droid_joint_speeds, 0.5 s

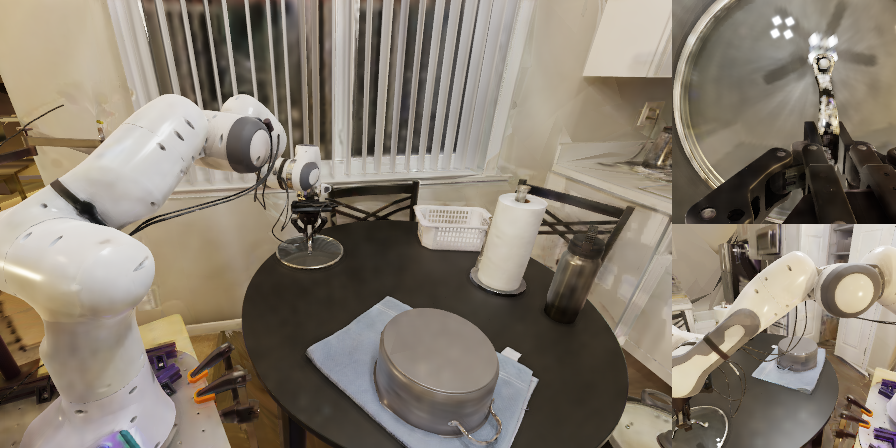R joints 34 59 4 -69 -4 128 -23, 607 450 61, 0 0 -100, -88 47 0, 15. Camera 91 -482 628, 51 75 -43, 83 -56 1

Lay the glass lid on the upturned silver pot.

[-0.01, -0.15, 0.01, -0.04, 0.00, -0.10, 0.00, 1.00]
